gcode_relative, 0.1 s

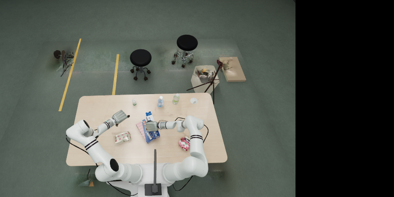R 389 -34 114, 20 -24 -95, -11 96 -26, 53, tips -24 98 119, -34 143 133, -37 89 85, -45 91 64, -61 91 54. L 389 221 237, 0 0 -100, 65 -76 0, 98, tips -5 74 135, 5 163 135, 16 87 86, 30 90 69, 48 90 62. Camera -90 31 1440, 50 -2 -87, -2 -100 0

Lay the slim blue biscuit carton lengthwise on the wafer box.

T1 G91 G1 X-1.0 Y6.2 Z-0.2 A-0.2 B0.4 C1.3 S42.4
T2 G91 G1 X0.0 Y0.0 Z0.0 A0.0 B0.0 C0.0 S102.5
